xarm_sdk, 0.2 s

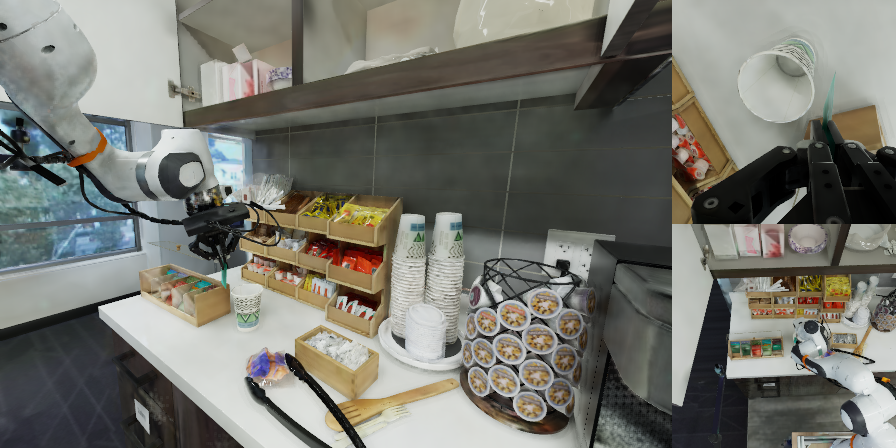R 607 242 204, 30 9 -95, -90 36 -25, 6. Camera 222 -412 435, 79 59 -16, 60 -80 2
arm.set_servo_cartesian([606.7, 242.5, 203.7, -165.3, 10.7, -108.9])
arm.set_gripper_position(56)

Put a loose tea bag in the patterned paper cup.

arm.set_servo_cartesian([662.6, 227.6, 188.3, -168.1, 9.8, -116.2])
arm.set_gripper_position(0)
